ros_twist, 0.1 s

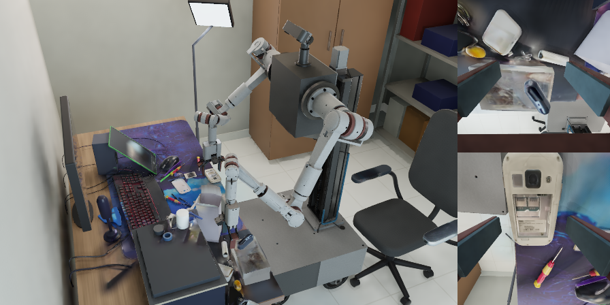R 378 -136 16, 1 -10 -99, 100 9 1, 78. L 484 407 110, 5 1 -100, 0 -100 -1, 78. Camera 867 1476 1287, -28 -78 -56, -94 34 0

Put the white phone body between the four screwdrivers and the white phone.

right_twist: {linear: {x: -0.003, y: 0.001, z: -0.025}, angular: {x: 0.00, y: 0.00, z: 0.00}}
right_gripper: {position: 0.078}
left_twist: {linear: {x: 0.000, y: 0.000, z: 0.000}, angular: {x: 0.00, y: 0.00, z: 0.00}}
left_gripper: {position: 0.078}
